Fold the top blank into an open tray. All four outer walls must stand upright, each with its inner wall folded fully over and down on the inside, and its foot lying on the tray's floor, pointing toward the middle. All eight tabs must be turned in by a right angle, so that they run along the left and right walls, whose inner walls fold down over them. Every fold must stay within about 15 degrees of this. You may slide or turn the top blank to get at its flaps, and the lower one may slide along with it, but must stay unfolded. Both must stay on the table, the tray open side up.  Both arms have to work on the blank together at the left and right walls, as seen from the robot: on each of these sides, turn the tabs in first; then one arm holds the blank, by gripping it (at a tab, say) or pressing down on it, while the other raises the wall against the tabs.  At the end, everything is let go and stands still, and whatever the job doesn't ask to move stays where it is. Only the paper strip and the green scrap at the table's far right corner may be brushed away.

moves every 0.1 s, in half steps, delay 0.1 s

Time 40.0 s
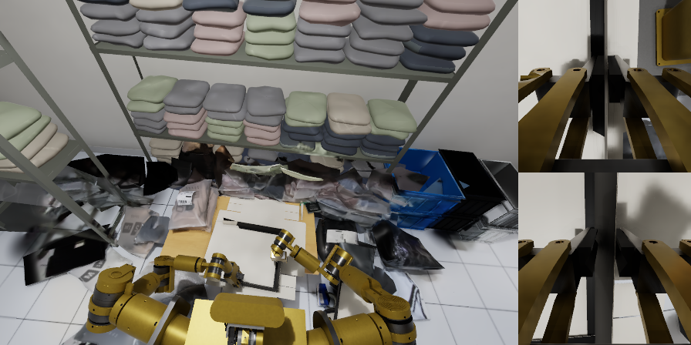C550 R547849364516597519598487484015e595764320 L490850331524597495483499401003e401770333

R496498500500500498493
R498498500500500502495
R502500500503500512500
R506500500504500520500
R510502497501500518500
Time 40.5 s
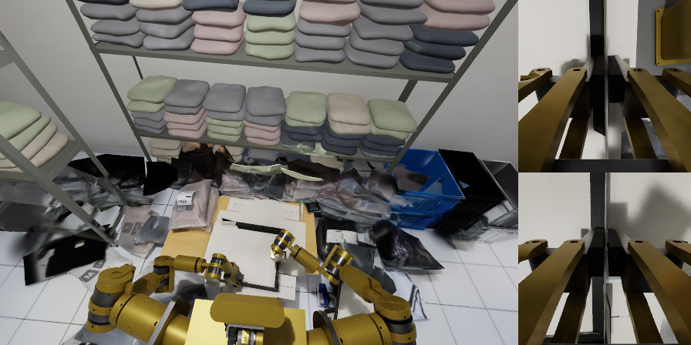C550 R547849364510597520599493485004e597765320 L489850331523597495483499401003e401770333

R512502499503502514500
R508502499503502508504
R506502498
hold
hold
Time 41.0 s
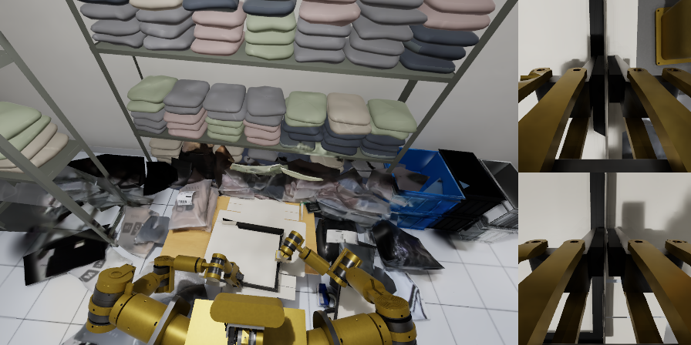C550 R548849364504598521599500484003e606768319 L489850331524597495483499402003e401770333

hold
L500500500500498500514
L500500500500498500505
L496492500500500500509
L492484503
L474446506500500500506
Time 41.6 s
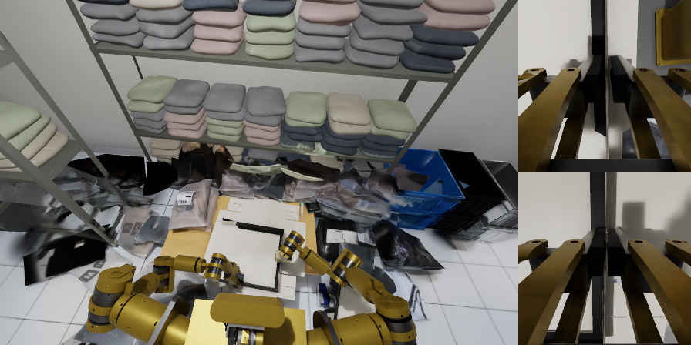C550 R548849364503598521599500484003e606768319 L490849331524597495482499402012e399769334

L458412507
L444428508494494500500
L434458505488488503500
L398482500477478508493e431510489
L369492494467470511493e408512479
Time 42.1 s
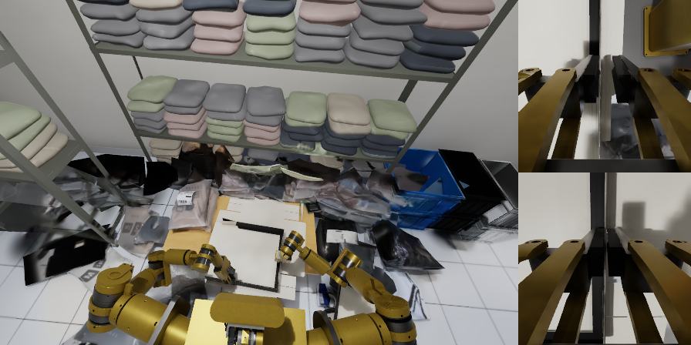C550 R548849364503598521599500484003e606768319 L475834331522597489488491401013e392767337

L373504492469470510488
L387510497475476508494
L411542497486486505500
L430570497496494502500
L455556517
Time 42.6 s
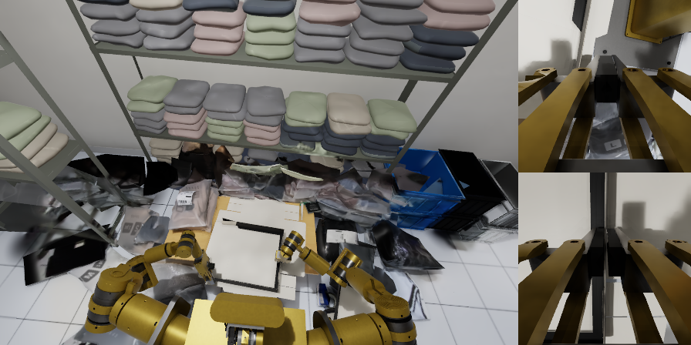C550 R548849364503598521599500484003e606768319 L449838330521594473506471404000e372768332

L475532546e500500502
L508514574e534494525
L530508582
L550504580
L562502571
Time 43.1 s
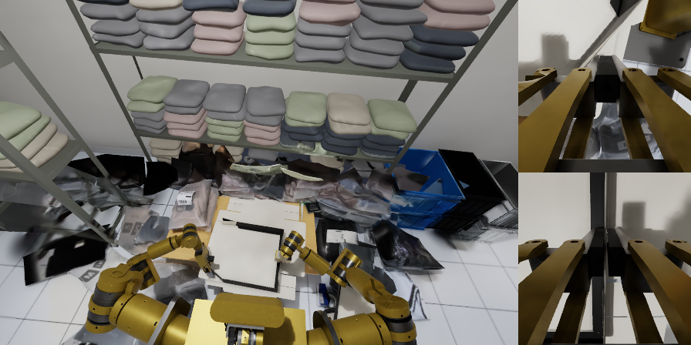C550 R548849364503598521599500484003e606768319 L448846344520594472507470405000e374767334

L566502551
L565506539
L548506522
L531502514
L515502507
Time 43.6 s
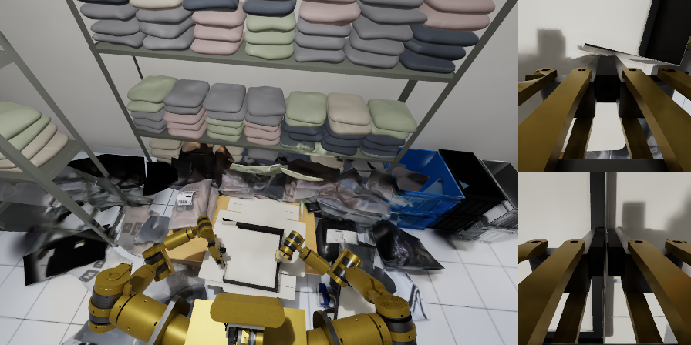C550 R548849364503598521599500484003e606768319 L462847355520594472508470405000e389764341

L504500502
hold
hold
hold
L491488511
L482476523
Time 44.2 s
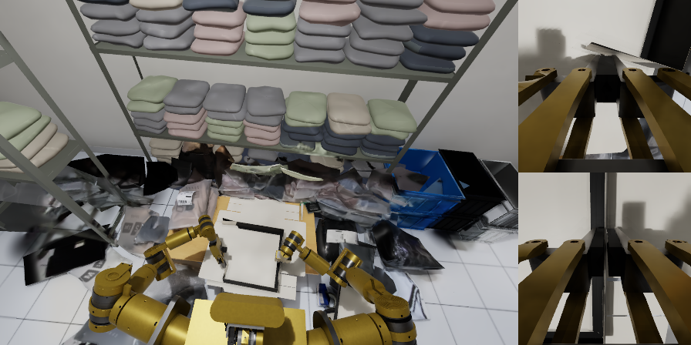C550 R548849364503598521599500484003e606768319 L463847356520594472507470405000e389763342

L480468552504490496500
L480464578505478490500
L482472600507462483500
L491480613510450477500
L489486613510448475500
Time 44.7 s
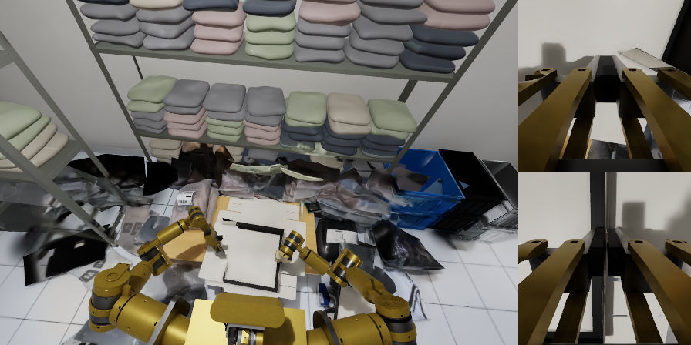C550 R548849364503598521599500484003e606768319 L460839374534592482523473407000e382761343

L488488611510450475500
L488488611510448475500
L490488609508448475500e477530460
L490488607508450475500e491534459
L494488607508450475500
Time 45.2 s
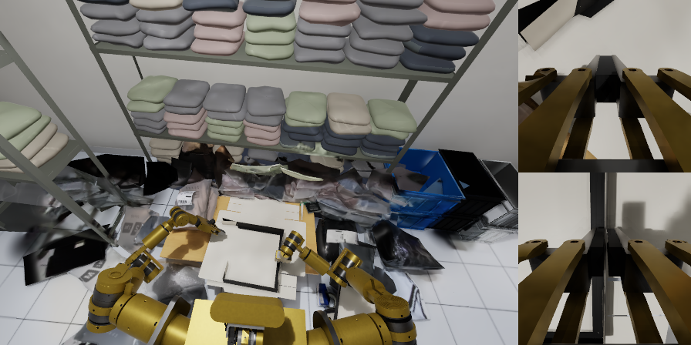C550 R548849364503598521599500484003e606768319 L458834408558580517561471426000e371767334

L494490603508450475500
L496488603510452475500
L510514579507468483500
L525536560501484492500
L541552559500494498500
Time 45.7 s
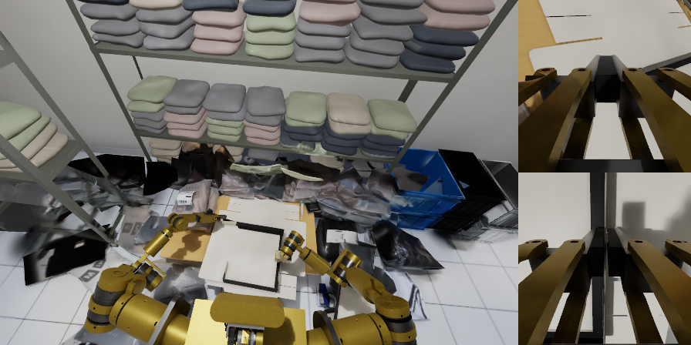C550 R548849364503598521599500484003e606768319 L458834431560567543578464448000e374772328

L549560562
L532542530
L510518497
L481512457
L462512429
